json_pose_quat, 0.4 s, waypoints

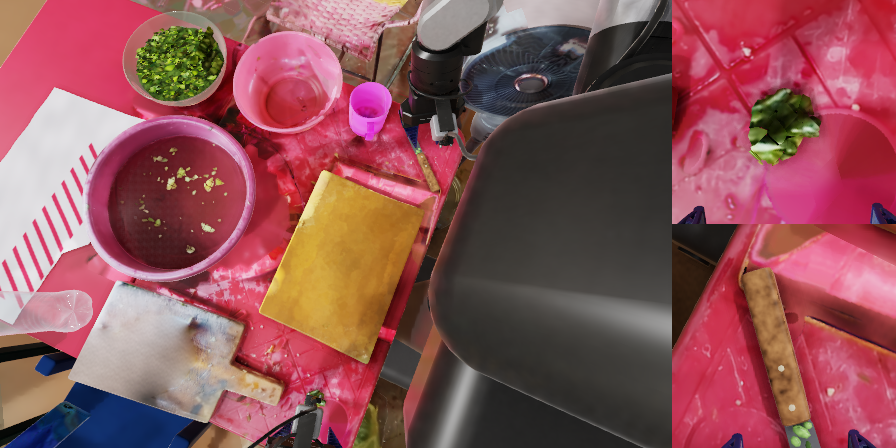R 147 -345 92, -29 31 -90, 85 51 -9, 45. L 143 276 90, 7 -30 -95, -97 -24 0, 71. Camera 192 45 841, 8 -19 -98, -92 -40 0
{"right": {"position": [0.147, -0.345, 0.092], "rotation": [0.208, -0.490, -0.844, -0.065], "gripper": 0.045}, "left": {"position": [0.143, 0.276, 0.090], "rotation": [0.096, 0.778, -0.608, 0.121], "gripper": 0.071}}

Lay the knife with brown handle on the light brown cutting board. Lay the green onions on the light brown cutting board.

{"right": {"position": [0.150, -0.360, 0.089], "rotation": [0.177, -0.387, -0.902, -0.074], "gripper": 0.044}, "left": {"position": [0.143, 0.276, 0.091], "rotation": [0.097, 0.779, -0.607, 0.122], "gripper": 0.070}}
